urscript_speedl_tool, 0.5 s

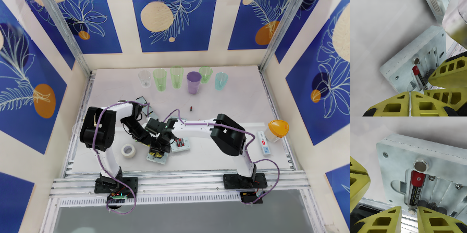R -113 925 338, -40 89 -20, 91 37 -18, 14. L -141 917 384, 51 75 -43, 60 -66 -44, 0. Camera 971, -1 86 52, 100 1 0

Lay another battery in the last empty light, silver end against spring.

speedl(in_tool([-0.014, 0.014, 0.013, -0.03, 0.33, 0.08]), a=5) # right
rq_move(220) # right
speedl(in_tool([0.001, -0.002, 0.005, -0.01, 0.00, 0.01]), a=5) # left
rq_move(255) # left
